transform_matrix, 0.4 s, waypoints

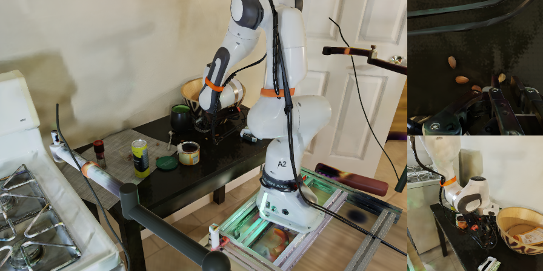R 467 -173 36, 16 -7 -98, 34 94 -1, 20. Camera -426 849 859, 57 -63 -52, -74 -67 0
matrix: -0.925 0.345 0.162 0.467 0.338 0.939 -0.066 -0.173 -0.175 -0.006 -0.985 0.036; gripper: 0.020

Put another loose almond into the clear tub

matrix: -0.929 0.335 0.161 0.475 0.329 0.942 -0.058 -0.177 -0.171 -0.001 -0.985 0.015
